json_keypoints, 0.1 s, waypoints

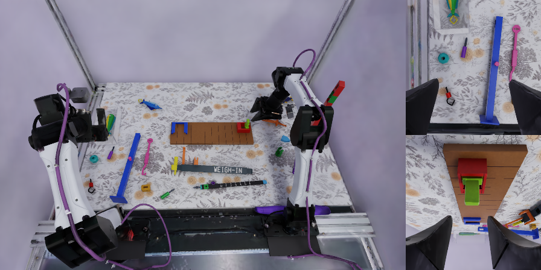R 443 -225 116, 0 28 -96, -100 2 0, 45. L 258 380 263, 73 0 -68, 1 -100 0, 88. Camera -199 42 899, 57 -4 -82, -3 -100 2
{"right": {"points": [443.1, -257.9, 231.8, 476.2, -225.6, 116.4, 410.7, -224.1, 116.6]}, "left": {"points": [170.3, 380.0, 344.7, 258.3, 326.4, 263.1, 257.8, 434.0, 262.8]}}

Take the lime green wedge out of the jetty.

{"right": {"points": [441.6, -249.9, 209.3, 473.8, -217.9, 93.7, 409.4, -216.4, 94.1]}, "left": {"points": [169.7, 379.6, 344.9, 257.8, 326.2, 263.1, 257.4, 433.8, 263.2]}}
